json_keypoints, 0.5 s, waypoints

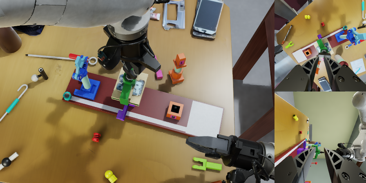R 282 -68 159, 11 99 7, -7 -7 100, 25. L 416 87 229, -2 -4 -100, 60 80 -5, 25. Camera 92 42 834, 40 4 -91, 11 -99 0
{"right": {"points": [268.5, -186.9, 150.4, 283.8, -66.5, 136.7, 280.7, -69.5, 181.9]}, "left": {"points": [418.4, 91.6, 348.4, 429.2, 104.6, 227.5, 402.3, 68.9, 229.6]}}

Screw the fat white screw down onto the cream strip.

{"right": {"points": [268.5, -186.9, 150.3, 283.9, -66.5, 136.2, 280.7, -69.6, 182.3]}, "left": {"points": [421.1, 97.6, 352.0, 413.7, 117.9, 231.9, 429.4, 76.0, 232.1]}}
